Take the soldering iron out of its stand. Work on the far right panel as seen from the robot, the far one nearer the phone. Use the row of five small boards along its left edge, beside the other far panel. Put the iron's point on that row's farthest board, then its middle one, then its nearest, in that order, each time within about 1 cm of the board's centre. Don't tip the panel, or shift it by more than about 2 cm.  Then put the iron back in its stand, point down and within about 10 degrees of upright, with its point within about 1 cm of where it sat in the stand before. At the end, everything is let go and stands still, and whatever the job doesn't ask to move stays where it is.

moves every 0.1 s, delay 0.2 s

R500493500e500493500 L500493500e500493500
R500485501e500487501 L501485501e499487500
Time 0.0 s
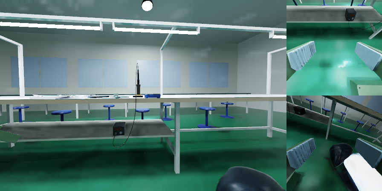C502 R617537295499536593595471513086e684557212 L380539329498563578600500503086e323519221 E500500

R500484501e501484501 L501484501e498483501
R500482501e501482501 L501482500e498481500
R500481501e501482501 L500481500e499482500
R500483502e501483500 L500482501e497482501
R500482502e501482500 L501481501e497480501
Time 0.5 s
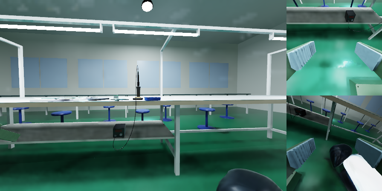C502 R617536295498536593595472513086e684557212 L381538328498563578600500503086e323519220 E500500

R499482501e501482501 L501481500e498482501
R499481501e501482501 L501481500e499483500
R500484501e501484501 L501483501e498483501
R500481501e501483501 L501482501e498481501
R500481501e501483501 L501481501e499483500
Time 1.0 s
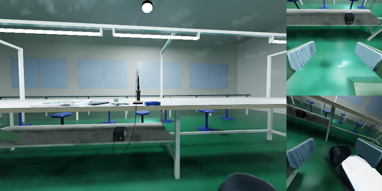C502 R617536295498536593595471513086e684557212 L380538328498563578600500503086e323519221 E500500

R500484502e501484501 L500483501e497482501
R500481501e501482500 L500481500e497481500
R500481501e501483501 L501481500e499482500
R500481501e500483501 L501481501e499483500
R500484501e501484501 L501483501e498482501
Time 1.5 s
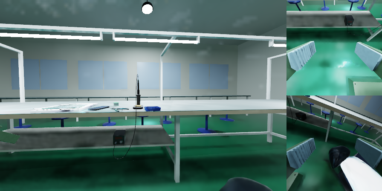C502 R617537295498536593595472513086e684557212 L380538328497563578600500503086e323519220 E500500

R500482501e501482501 L501481500e498481501
R500481501e500482501 L501481500e499483500
R499483502e501483500 L501483501e497482501
R499481502e501482500 L501481501e498480501
R500482501e501483501 L500481501e498482500
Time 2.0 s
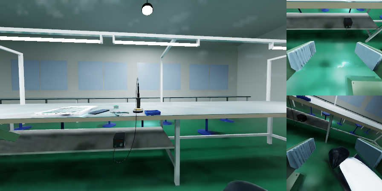C502 R617536295498536593595472513086e684557212 L380538328497563578600500503086e323519220 E500500

R500482501e501484501 L500481501e499483500
R500483501e501484501 L501483500e497482501
R500481501e501482501 L501482500e497481501
R500481501e501483501 L501481501e499482501
R500482501e500483501 L501481501e499483500
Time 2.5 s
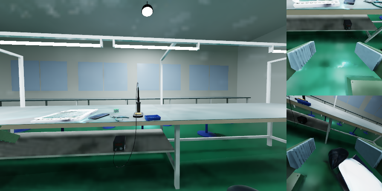C501 R617536295498536593595472513086e684557212 L380539328497563577600501503086e323519220 E500500

R500484502e501484501 L500483501e498482501
R500481501e501482501 L501481500e498481500
R500481501e500482501 L501481500e499482500
R500483502e501483500 L500484501e497482501
R500481501e501482501 L501481501e497481501
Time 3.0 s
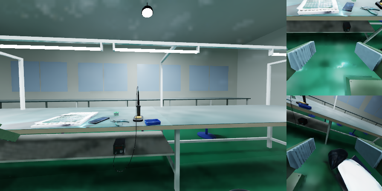C501 R617536295498536593595472513086e684557212 L381537328498563578600500503086e323519220 E500500

R499482501e501482501 L501481500e499482501
R499484502e501483500 L500483501e497481501
R500481501e501482501 L501481501e497480501
R500481501e501483501 L501481500e498481500
R500481501e500483501 L501482500e499483500
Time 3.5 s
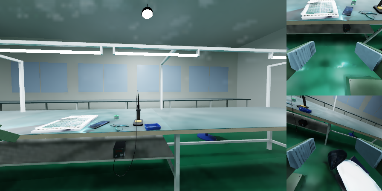C501 R617536295499536593595471513086e684557212 L380538328497563577600501503086e323519220 E500500

R500483501e501483501 L501483501e498482501
R500481501e501482501 L501481501e498480501
R500482501e501483501 L500481501e498482500
R500482501e500483501 L501482500e499484500
R500483502e501483500 L501483500e498482501
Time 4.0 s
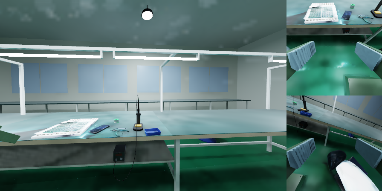C501 R617536295498536593595471513086e684557212 L380538328498563578600500503086e323519221 E500500

R499481501e501482500 L501481501e498481501
R499481501e501482501 L501481501e499482501
R500484502e501484501 L501483500e497482501
R500482501e501483501 L501481500e497481500
R500481501e501483501 L500481501e499482500
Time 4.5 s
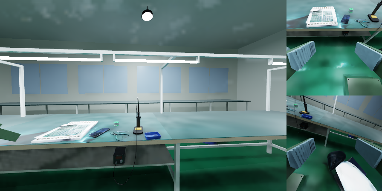C501 R617536295498536593595471513086e684557212 L381538328498563578600500503086e323519221 E500500

R500483502e501483501 L500483501e497481501
R500481501e501482501 L501482501e497480501
R500482501e501483501 L501481500e498481501
R500482501e501483501 L501481500e499483500
R500481501e500483501 L501481501e500483500
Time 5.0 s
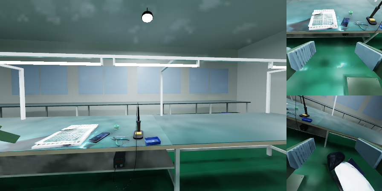C501 R617537295499536593595471512086e684557212 L380539328497563577600501503086e323519220 E500500

R499483501e501483500 L500483501e498482501
R500481501e501482501 L501481500e498481501
R500482502e501483501 L501481500e499483500
R500484502e501484500 L500483501e498482501
R500481501e501483500 L501482501e498481501
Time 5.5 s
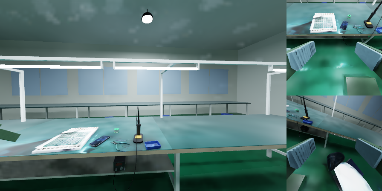C501 R617536295498536593595472513086e684557212 L381538328498563578600500503086e323519220 E500500

R500488501e501490501 L501489501e499490501
R500498501e501498501 L501497501e497496501
Re501500501 L501499500e497497501
Re501499501 Le497497501
Re501499501 Le497497501
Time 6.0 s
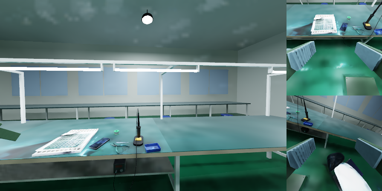C501 R617535295498536593595472513086e684556212 L381537329498563578600500503086e323519221 E499503

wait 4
E471648
E471648
E489601
E499531
hold
hold
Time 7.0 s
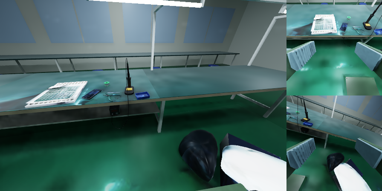C531 R611530300489536593593472522086e686552225 L373532310490563577599500513086e327514196 E494529

hold
B504503500
B508506500
B512509501
B515511502
B516512502
B516512502
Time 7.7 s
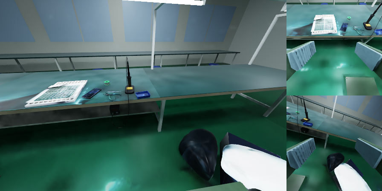C531 R611530300489536593593472522086e686552225 L373532310490563577599500513086e327514196 E494530

B516512502
B516512502
B516511502
B516511502
B515512502
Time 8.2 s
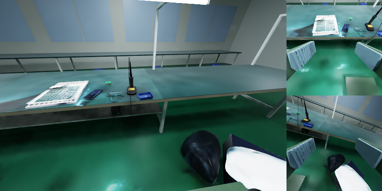C531 R611530300489536593593472522086e686552225 L373532310490563577599500513086e327514196 E494530

B515512502
B515512502
B516512502
B516512502
B516512502
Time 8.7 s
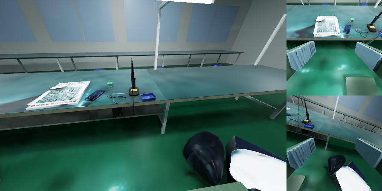C531 R611530300489536593593472522086e686552225 L373532310490563577599500513086e327514196 E494530

B516512502
B516511502
B516511502
B516511502
B516512502
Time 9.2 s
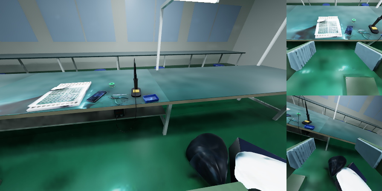C531 R611530300489536593593472522086e686552225 L373532310490563577599500513086e327514196 E494530

B515512502
B515512502
B515512502
B516512502
B516512502
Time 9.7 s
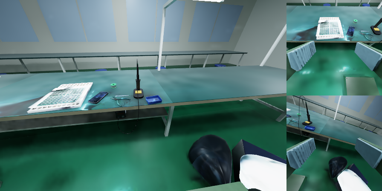C531 R611530300489536593593472522086e686552225 L373532310490563577599500513086e327514196 E494530

B516512502
B516512502
B516512502
B516512502
B516511502
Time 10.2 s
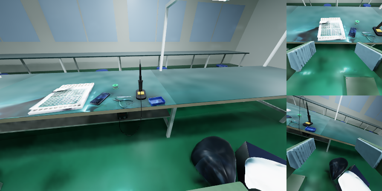C531 R611530300489536593593472522086e686552225 L373532310490563577599500513086e327514196 E494530

B516511502
B516511502
B515512502
B515512503
B515512502
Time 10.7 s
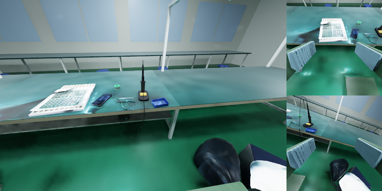C531 R611530300489536593593472522086e686552225 L373532310490563577599500513086e327514196 E494530

B516512502
B516512502
B516512502
B516512502
B516512502
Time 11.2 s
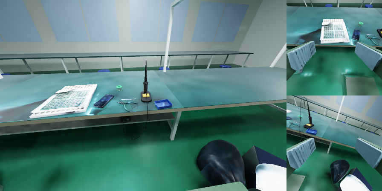C531 R611530300489536593593472522086e686552225 L373532310490563577599500513086e327514196 E494530

B516512502
B516511502
B516511502
B516511502
B516512502
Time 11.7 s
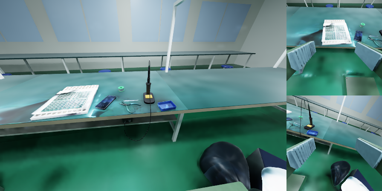C531 R611530300489536593593472522086e686552225 L373532310490563577599500513086e327514196 E494530

B516512502
B516512502
B515512502
B515512502
B515512502
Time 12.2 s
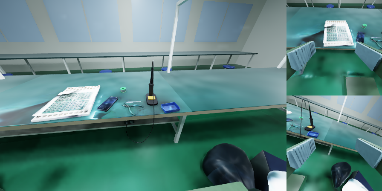C531 R611530300489536593593472522086e686552225 L373532310490563577599500513086e327514196 E494530

B516512502
B516512502
B516511502
B516511502
B516511502
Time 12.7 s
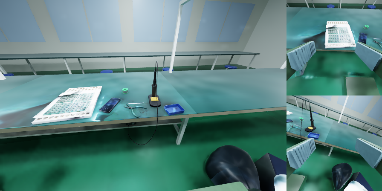C531 R611530300489536593593472522086e686552225 L373532310490563577599500513086e327514196 E494530

B516512502
B516512502
B516512502
B516512502
B516512502
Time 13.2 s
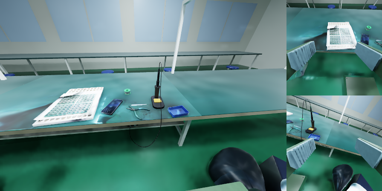C531 R611530300489536593593472522086e686552225 L373532310490563577599500513086e327514196 E494530

B516512502
B516512502
B515512502
B515511502
B515511502
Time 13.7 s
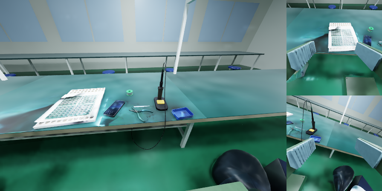C531 R611530300489536593593472522086e686552225 L373532310490563577599500513086e327514196 E494530

B516511502
B516512502
B516512503
B516512503
B516512502
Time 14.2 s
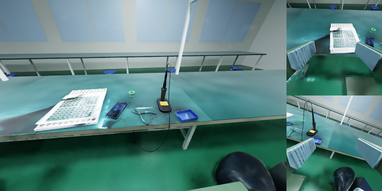C531 R611530300489536593593472522086e686552225 L373532310490563577599500513086e327514196 E494530

B516512502
B516512502
B516512502
B516512502
B516511502
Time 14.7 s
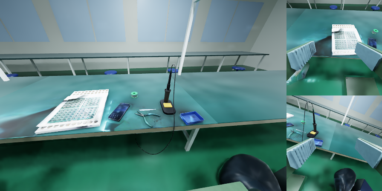C531 R611530300489536593593472522086e686552225 L373532310490563577599500513086e327514196 E494530

B516511502
B516511502
B516512502
B515512502
B515512502
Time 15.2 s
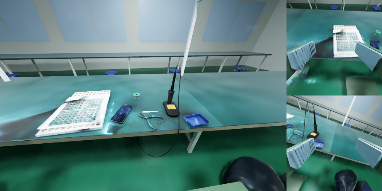C531 R611530300489536593593472522086e686552225 L373532310490563577599500513086e327514196 E494530

B515512502
B516512502
B516512502
B516512502
B516511502
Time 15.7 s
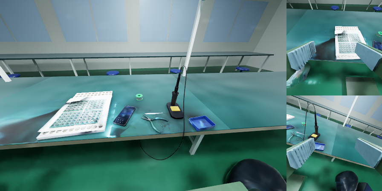C531 R611530300489536593593472522086e686552225 L373532310490563577599500513086e327514196 E494530

B516511502
B516511502
B516512502
B516512502
B516512502
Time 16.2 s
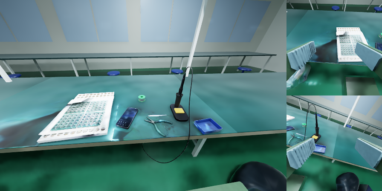C531 R611530300489536593593472522086e686552225 L373532309490563577599500513086e327514196 E494530

B516512502
B516512502
B516512502
B516512503
B516512503
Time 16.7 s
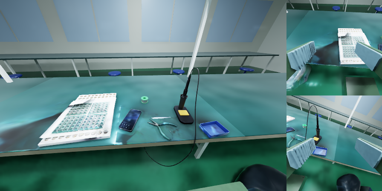C531 R611530300489536593593472522086e686552225 L373532309490563577599500513086e327514196 E494530

B516511502
B516511502
B516511502
B515512502
B515512502
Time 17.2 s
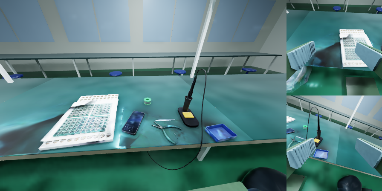C531 R611530300489536593593472522086e686552225 L373532309490563577599500513086e327514196 E494530

B512509502
B508506501
B504503501
hold
hold
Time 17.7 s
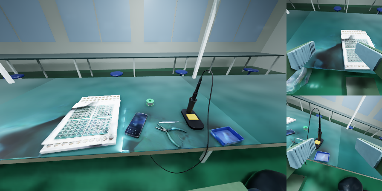C531 R611530300489536593593472522086e687552225 L373532309490563577599500513086e327514196 E494530

hold
R497503508498496502474
R494506515496491503474
R492510523496490503489
R490513529496490504500e508517539
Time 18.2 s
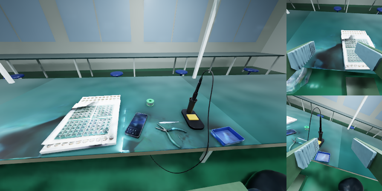C531 R610532302485538591592473527067e687553228 L373532309490563577599500513086e327514196 E494530

R488516535496490504500e506518538
R486518541496490504500
R485519543495490504500
R485520543495490504500
R484521543495491504500
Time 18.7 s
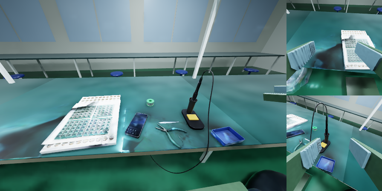C531 R604539320465542584587481546060e690561245 L373532310490563577599500513086e327514196 E494530

R483522542495491504500
R481524540495491503500
R479524539495490503500
R478522535495490504500
R478524531494491504500
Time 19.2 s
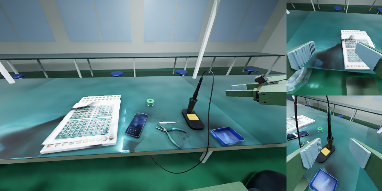C531 R593549343447545572577491563060e690556247 L373532310490563577599500513086e327514196 E494530

R480521525494491503500
R483518519494491503500
R486515513496495502500
R490510510
R495503505
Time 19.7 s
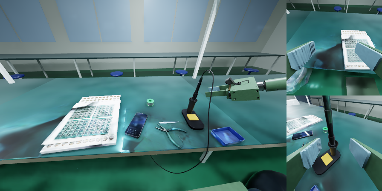C531 R582559357433547558566501575060e687538254 L373532310490563577599500513086e327514196 E494530

R499502501
hold
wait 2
R494505499501500499500
R488510499
R484513503501500498500
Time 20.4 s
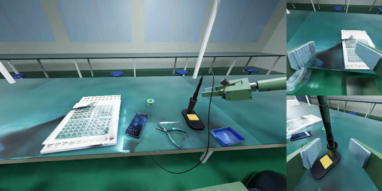C531 R580560359433547558566501576060e686534257 L373532309490563577599500513086e327514196 E494530

R482515507502500497500
R485513508501500498492
R489510508500500499492
R493507507500500500493
R495505505500500500495
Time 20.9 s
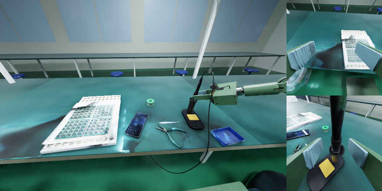C531 R572567361434547559566497575054e682524263 L373532309490563577599500513086e327514196 E494530

R497502502500500500460
R499500500500500500460
R500500500500500500468
R500500500500500500480
R500499500500500500480
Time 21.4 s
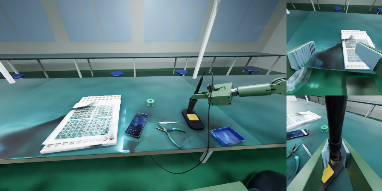C531 R570569363435547559566497575021e680521266 L373532309490563577599500513086e327514196 E494530

R500499500499500500480
hold
hold
hold
hold
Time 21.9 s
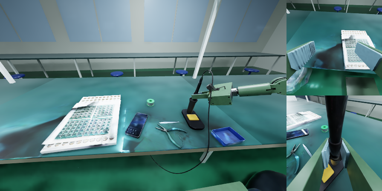C531 R570568363435548559566497575020e680521266 L373532309490563577599500513086e327514196 E494530

R500497501
R501493503498500500490
R501486503497500500490
R500481502497500500490
R500475501
R500471501
R500469500
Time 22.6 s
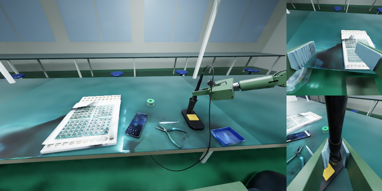C531 R570563364435550556565500576020e679520267 L373532309490563577599500513086e327514196 E494530

R500468500
R500471500
R500475500
R500481500
R500486500
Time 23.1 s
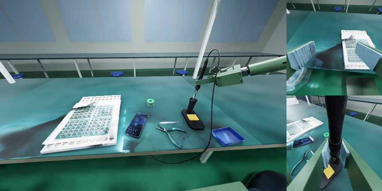C531 R570547364434550556565500576020e678516265 L373532309490563577599500513086e327514196 E494530

R499492500
R499497500
R500499500
hold
hold
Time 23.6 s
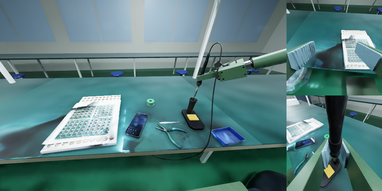C531 R570542364435550556565500576020e677514265 L373532309490563577599500513086e327514196 E494530

R499491500
R497482500
R484482501
R473484502500498500490
R462491502500497500490
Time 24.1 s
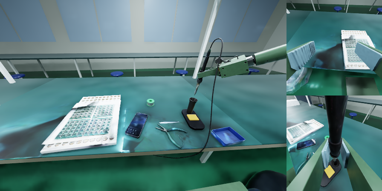C531 R569537364434550556565500576020e675512266 L373532309490563577599500513086e327514196 E494530

R454498503500498500490
R446502504500497499490
R440504504500497499490
R434505504500498500490
R429506504500497499490
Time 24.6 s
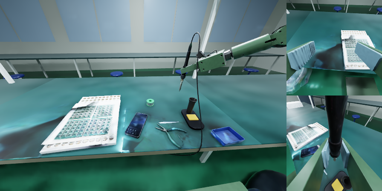C531 R545534366432550554562501578020e660497276 L373532309490563577599500513086e327514196 E494530

R428506505500497499490
R428506504500497499490
R428505504500497499490
R428505504
R428507503500497499490
